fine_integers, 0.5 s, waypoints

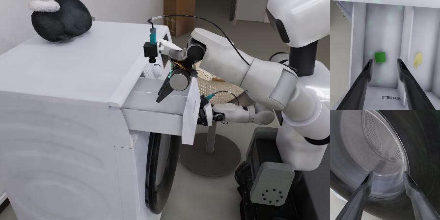R 342 -158 539, 97 22 -6, 23 -97 7, 41. L 393 179 846, 54 0 -84, -1 -100 -1, 35. Camera 324 762 1190, 8 -83 -56, -100 -10 0
34177,-15834,53899,-21852,-3283,-20805,4120,39268,17934,84603,-30109,145,-8748,3524

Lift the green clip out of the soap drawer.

34177,-15834,53899,-21852,-3283,-20805,4120,39198,19317,84475,-30058,-570,-8748,3600
